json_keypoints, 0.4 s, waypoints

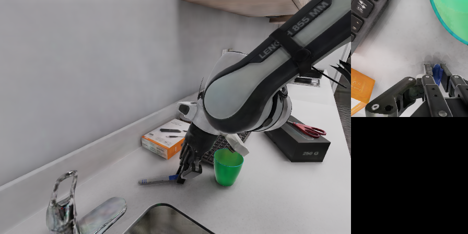R 653 30 16, 28 24 -93, -65 76 0, 13. Camera 448 341 374, 53 -74 -42, -82 -58 -1
{"arm": {"points": [620.2, 0.8, 127.8, 664.2, 17.1, 16.1, 642.5, 42.3, 16.2]}}

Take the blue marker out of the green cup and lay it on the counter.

{"arm": {"points": [619.5, 1.6, 127.8, 674.5, 4.6, 16.2, 632.2, 54.7, 16.0]}}
